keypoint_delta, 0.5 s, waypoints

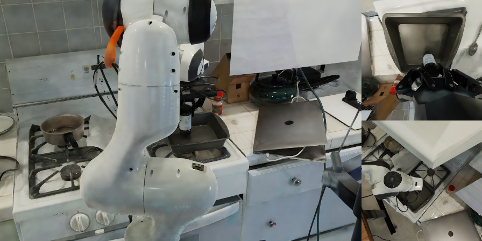R 17 631 1213, -4 97 24, -98 1 -21, 45. Camera 748, 0 48 88, 100 0 0

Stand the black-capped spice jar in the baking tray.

R501512510518500509475498499
